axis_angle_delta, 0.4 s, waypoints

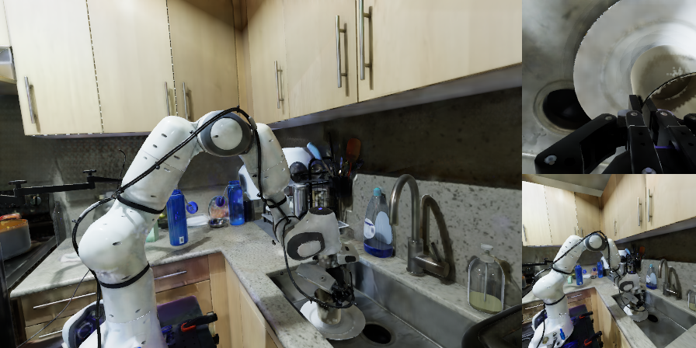R 595 -68 95, 21 6 -97, -16 99 3, 4. Camera 36 -669 632, 45 89 -11, 89 -46 -6

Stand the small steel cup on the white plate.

position: 1.8 -0.2 -1.0; rotation: -0.39 -0.84 0.37 2.7; gripper: 0.0
